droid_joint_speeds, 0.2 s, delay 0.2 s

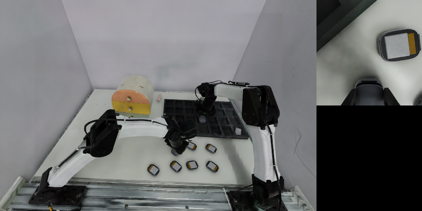R joints 17 128 101 -54 4 19, 449 -275 46, 16 -1 -99, 4 100 -1, 43. L joints -68 143 120 -50 -10 -26, 233 -104 29, 28 -22 -94, -67 -75 -2, 40. Camera -174 2 672, 75 1 -66, 2 -100 2

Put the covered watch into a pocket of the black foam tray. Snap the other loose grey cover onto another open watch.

[0.00, 0.00, 0.00, 0.01, 0.00, 0.00, 0.62, 0.00, 0.05, -0.03, -0.06, 0.04, 0.00, 0.63]
